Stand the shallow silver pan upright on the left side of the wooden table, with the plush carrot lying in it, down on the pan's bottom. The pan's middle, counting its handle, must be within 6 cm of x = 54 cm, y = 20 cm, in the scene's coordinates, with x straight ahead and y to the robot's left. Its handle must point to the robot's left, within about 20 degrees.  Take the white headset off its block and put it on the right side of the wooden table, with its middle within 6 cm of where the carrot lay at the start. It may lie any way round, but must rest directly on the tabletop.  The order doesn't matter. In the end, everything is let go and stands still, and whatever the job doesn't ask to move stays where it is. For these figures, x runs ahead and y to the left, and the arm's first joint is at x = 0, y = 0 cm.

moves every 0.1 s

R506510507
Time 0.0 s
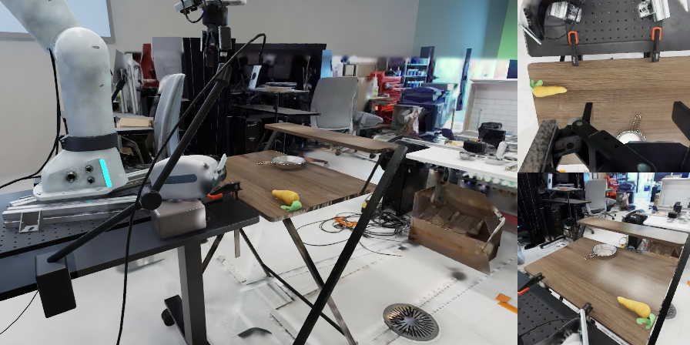C517 R469500509497600498447500585086e371413447

R511520515500502500500
R523539529500504499500
R531555542500505499500
R537568552500507500500
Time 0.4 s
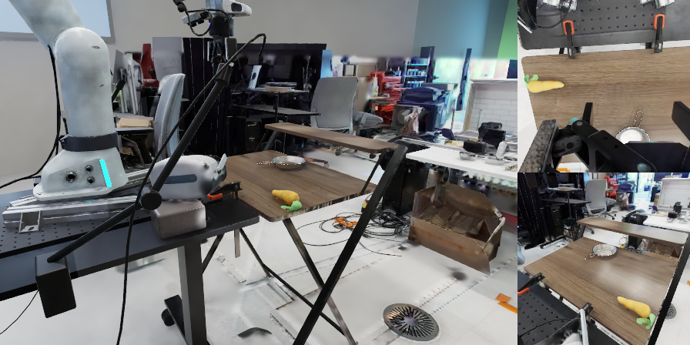C517 R473507514499600499448500585086e376411451

R540575557500507501500
R543576559500508501500
R546574561501508501500
R548573563501508501500
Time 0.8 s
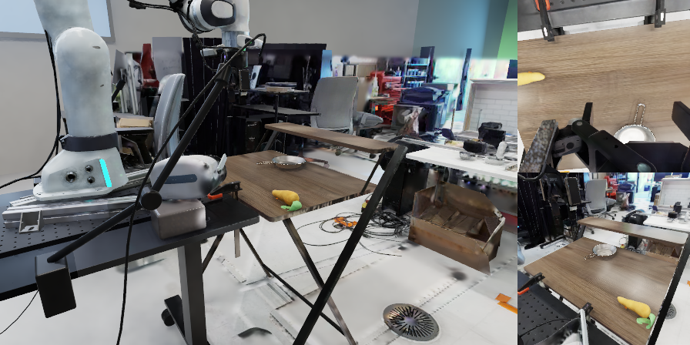C517 R484532530499600499454501589086e400410468

R549573564501508501500
R550573564501509500500
R551574564501509500500
R549570559500508499500
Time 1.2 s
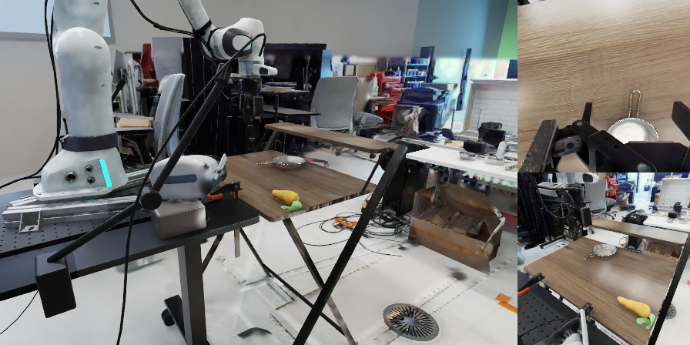C517 R495552546498600500461499592086e421418484

R547566555500507499500
R540552545500505498500
R534540537500504498500
R525523524499503498500
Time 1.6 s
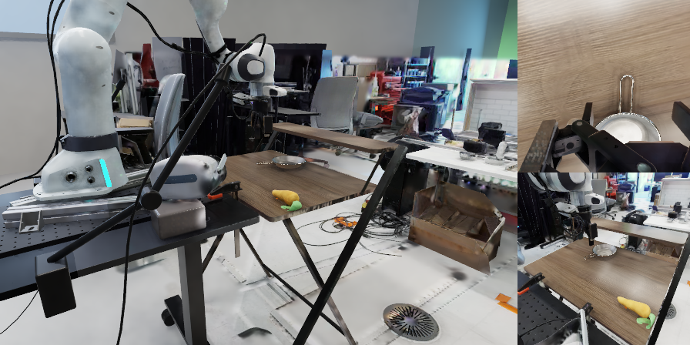C517 R503569557498600500465499594086e435429496

R518509515499502498500
R514501509
R510497505
R508496503
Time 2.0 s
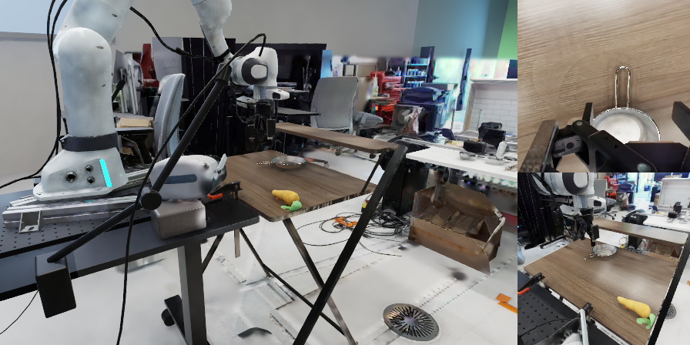C517 R506571560498600501465499594086e437433498

R506497502
R504498501
R502500501
hold
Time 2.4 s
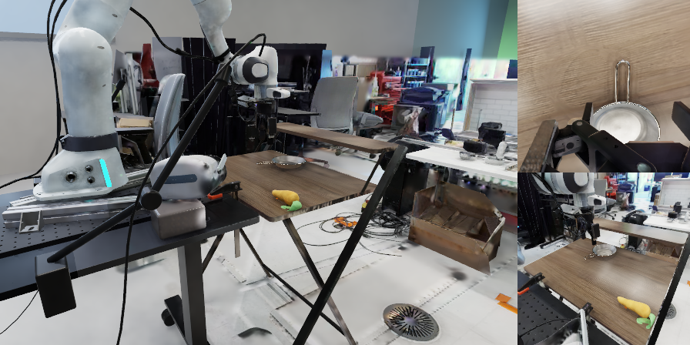C517 R507570561500600500466500594086e437433499

hold
hold
hold
hold
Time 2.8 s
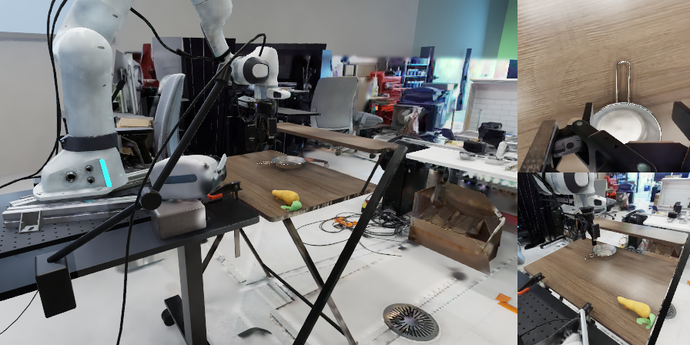C517 R507570561500600500466500594086e437433499

hold
hold
R501513500500500500470
R503527501500499500470
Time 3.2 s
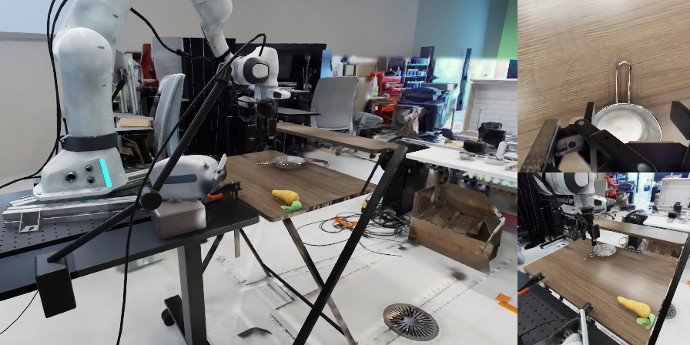C517 R507571560499600499466501594079e438434499

R504541501501499500462
R506550503501499499472
R507549504502499498481
R507544505502499498489
